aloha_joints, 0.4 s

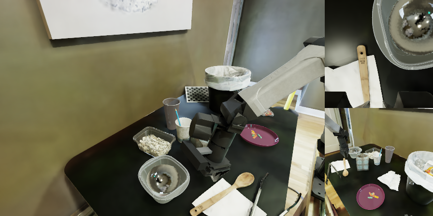R joints 40 110 69 -34 -5 -27, 276 230 93, 14 24 -96, 92 -39 3, 23. Camera 138 604 546, 62 -63 -46, -72 -69 -3
[0.703, 1.923, 1.201, -0.589, -0.093, -0.463, 0.31]

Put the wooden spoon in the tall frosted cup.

[0.735, 1.917, 1.135, -0.548, -0.127, -0.502, 0.31]
